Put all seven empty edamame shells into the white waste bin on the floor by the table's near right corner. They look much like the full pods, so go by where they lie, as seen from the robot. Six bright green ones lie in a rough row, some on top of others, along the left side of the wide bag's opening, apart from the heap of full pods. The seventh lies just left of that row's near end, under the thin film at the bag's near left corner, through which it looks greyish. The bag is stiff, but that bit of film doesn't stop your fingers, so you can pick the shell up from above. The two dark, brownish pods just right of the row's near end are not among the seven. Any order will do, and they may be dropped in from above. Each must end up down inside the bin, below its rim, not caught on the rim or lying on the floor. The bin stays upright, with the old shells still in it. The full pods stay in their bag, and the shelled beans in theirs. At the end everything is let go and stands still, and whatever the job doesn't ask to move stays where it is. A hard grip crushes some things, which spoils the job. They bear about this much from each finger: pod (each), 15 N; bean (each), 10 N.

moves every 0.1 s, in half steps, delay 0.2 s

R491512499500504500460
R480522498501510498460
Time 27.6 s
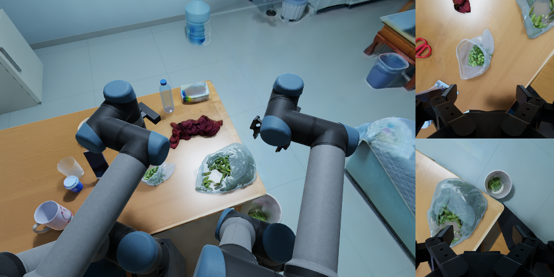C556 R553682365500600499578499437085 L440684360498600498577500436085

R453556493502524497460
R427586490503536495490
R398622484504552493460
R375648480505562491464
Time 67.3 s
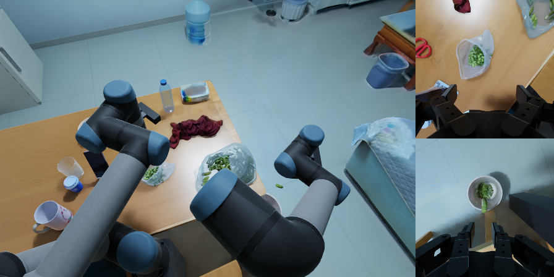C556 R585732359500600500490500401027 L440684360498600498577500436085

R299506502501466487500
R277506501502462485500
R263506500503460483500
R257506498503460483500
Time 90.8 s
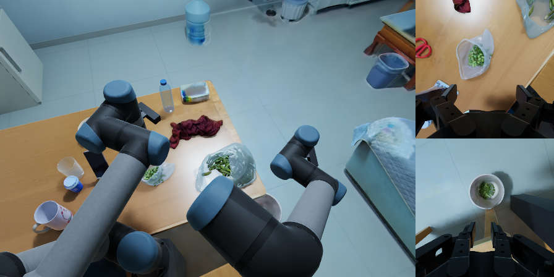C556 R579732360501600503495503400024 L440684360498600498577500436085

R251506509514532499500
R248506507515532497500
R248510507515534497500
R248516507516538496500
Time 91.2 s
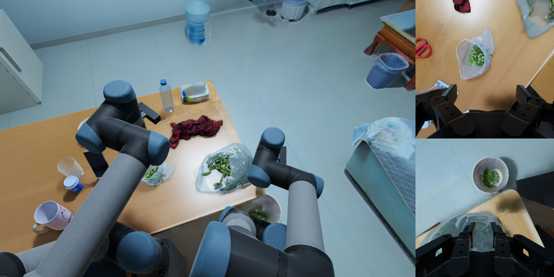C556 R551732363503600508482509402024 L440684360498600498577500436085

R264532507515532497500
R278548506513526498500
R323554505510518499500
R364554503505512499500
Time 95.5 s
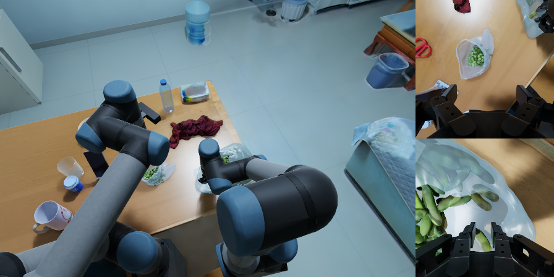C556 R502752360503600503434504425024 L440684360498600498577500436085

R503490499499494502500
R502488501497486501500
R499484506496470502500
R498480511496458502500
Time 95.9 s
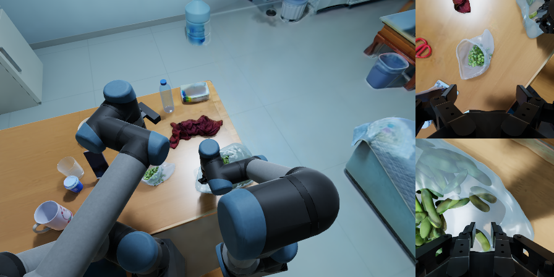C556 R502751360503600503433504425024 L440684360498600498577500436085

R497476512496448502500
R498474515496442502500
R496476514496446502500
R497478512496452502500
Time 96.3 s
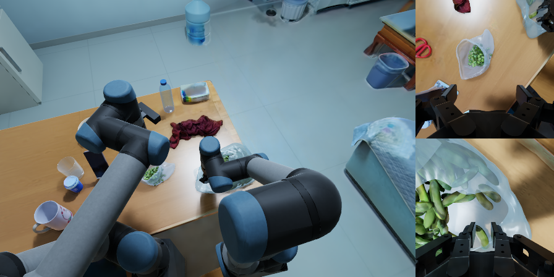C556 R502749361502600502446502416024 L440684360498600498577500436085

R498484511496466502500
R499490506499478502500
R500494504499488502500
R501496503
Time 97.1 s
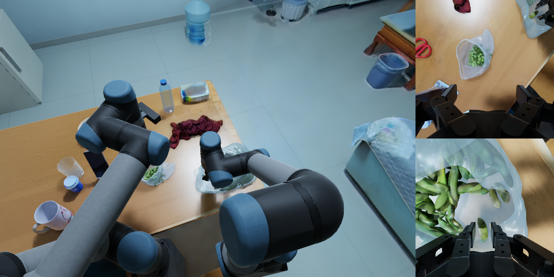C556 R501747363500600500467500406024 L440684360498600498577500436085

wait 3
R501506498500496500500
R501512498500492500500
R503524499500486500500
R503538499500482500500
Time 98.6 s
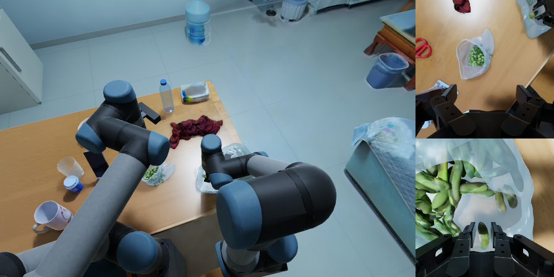C556 R502752363500600500476500403024 L440684360498600498577500436085

R501504498
hold
hold
hold
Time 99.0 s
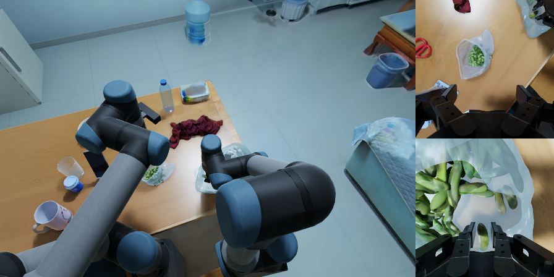C556 R502752363500600500476500403024 L440684360498600498577500436085

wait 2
R500500500502500501491
R500500500502500501491
R500500500502500501491
hold
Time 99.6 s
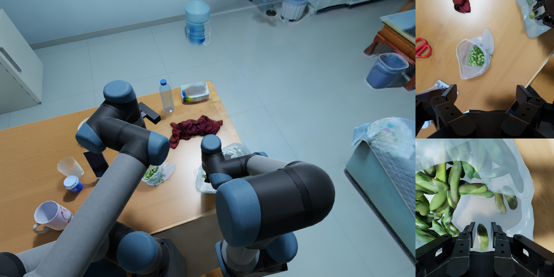C556 R502753363500600500476500403024 L440684360498600498577500436085

R511492497
R522488494
R536466494
R545446491
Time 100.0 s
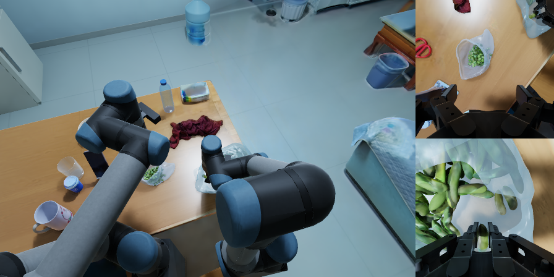C556 R502753363500600500476500403015 L440684360498600498577500436085

R551414493
R555388493
R549394496
R540404498
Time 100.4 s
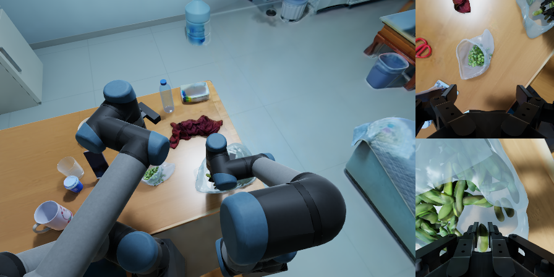C556 R507747362500600501476501403015 L440684360498600498577500436085

R528432500
R516458500
R509476501
R504486500
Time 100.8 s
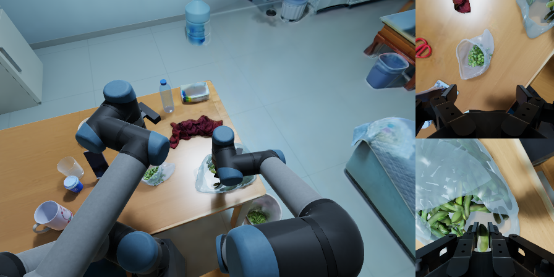C556 R512736361500600500476500403015 L440684360498600498577500436085

R502492501
R501494503
R501496503
hold
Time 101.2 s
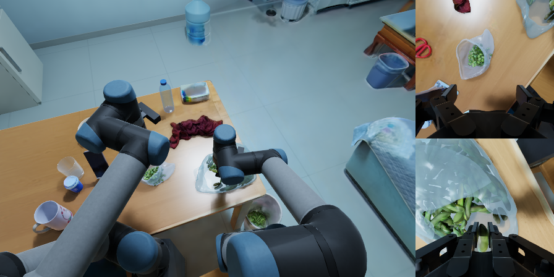C556 R513734361500600500476500403015 L440684360498600498577500436085

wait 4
R515502497
R533502499
R582500495
R625500493
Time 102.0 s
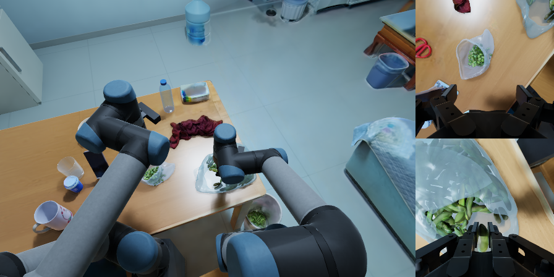C556 R514733362500600501476500403015 L440684360498600498577500436085

R674500489
R708500486
R729500482
R742502480
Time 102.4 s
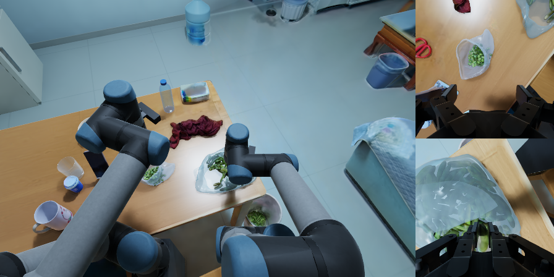C556 R527733362500600501476501403015 L440684360498600498577500436085

R747502479
R749502480
R740500479
R728500479
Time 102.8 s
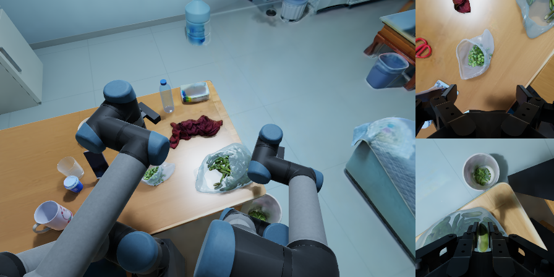C556 R556732361500600501476501403015 L440684360498600498577500436085

R685500481
R647500487
R596500491
R557502494
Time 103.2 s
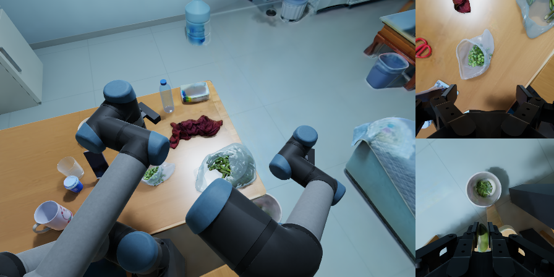C556 R582732359500600500476500403015 L440684360498600498577500436085

R530502497
R514502499
R507500500
hold
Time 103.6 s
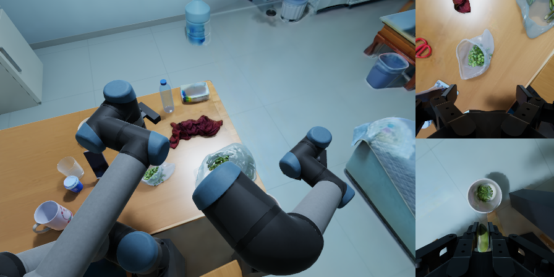C556 R591732358500600500476500403015 L440684360498600498577500436085

hold
hold
hold
hold
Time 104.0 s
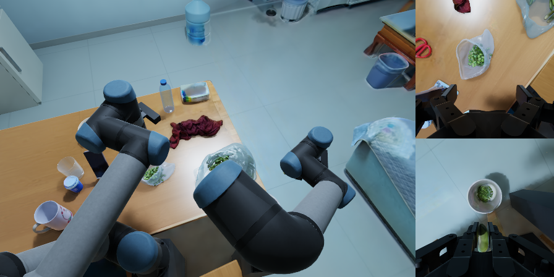C556 R592732358500600500476500403015 L440684360498600498577500436085

R500498500498498499530
R500496500498498499530
R500486500500500500530
R498476499500500500530
R498452499500500500518
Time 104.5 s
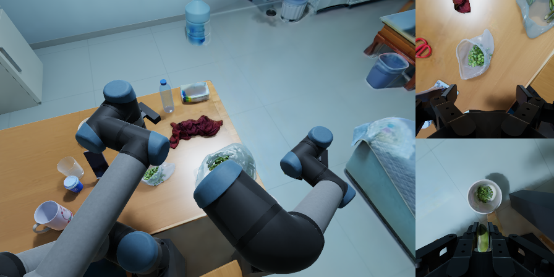C556 R592732358500600500476500403021 L440684360498600498577500436085

R498430499500500500505
R498428499
R498432499
R498450499
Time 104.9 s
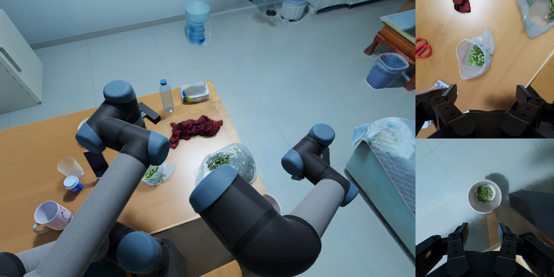C556 R592727358500600500476500403045 L440684360498600498577500436085

R498468499
R498482499
R498490499
R498496499
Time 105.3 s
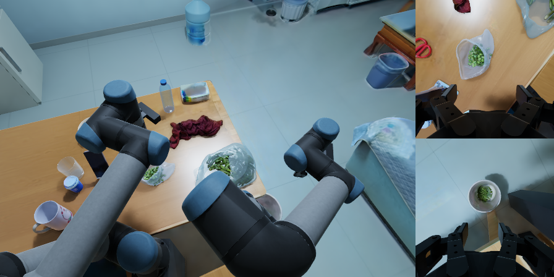C556 R592721358500600500476500403045 L440684360498600498577500436085

hold
hold
hold
hold
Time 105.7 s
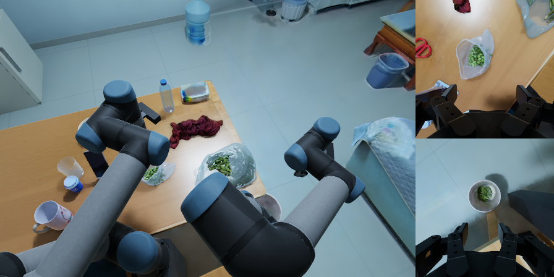C556 R592720358500600500476500403045 L440684360498600498577500436085

hold
hold
hold
hold
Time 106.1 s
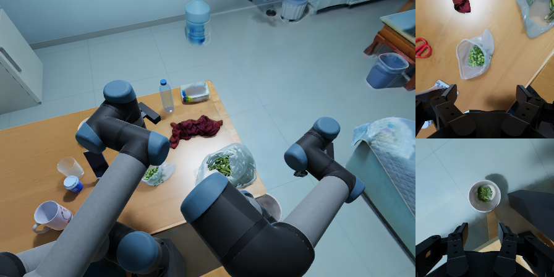C556 R592720358500600500476500403045 L440684360498600498577500436085

hold
hold
hold
hold
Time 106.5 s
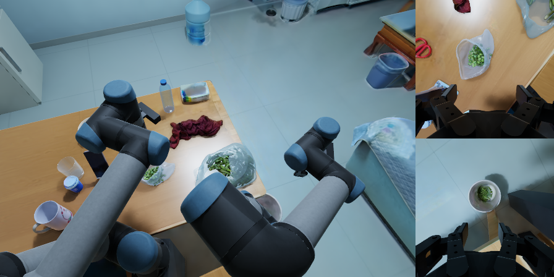C556 R592720358500600500476500403045 L440684360498600498577500436085

hold
hold
hold
hold
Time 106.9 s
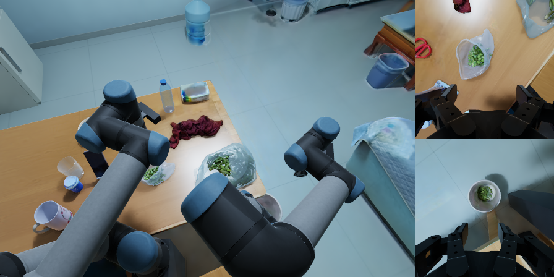C556 R592720358500600500476500403045 L440684360498600498577500436085

done
